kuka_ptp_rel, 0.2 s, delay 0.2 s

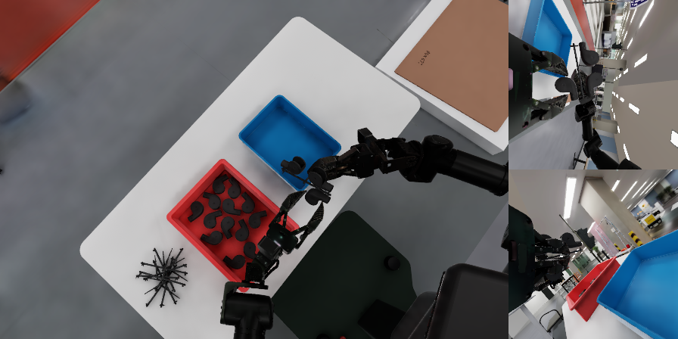R joints 15 -43 4 -110 -171 30 -23, 422 -131 227, 59 80 -8, -56 33 -76, 3. L joints -43 48 -73 -103 56 -7 -33, 375 -79 221, 5 -100 -6, -99 -6 15, 50. Camera 401 112 1098, 16 -16 -97, -75 -66 -2

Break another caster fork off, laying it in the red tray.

R: GRIP(0.0)
L: PTP_REL {A1 -0.20, A2 -0.17, A3 -0.05, A4 0.33, A5 0.02, A6 0.06, A7 -0.37}
L: GRIP(27.2)
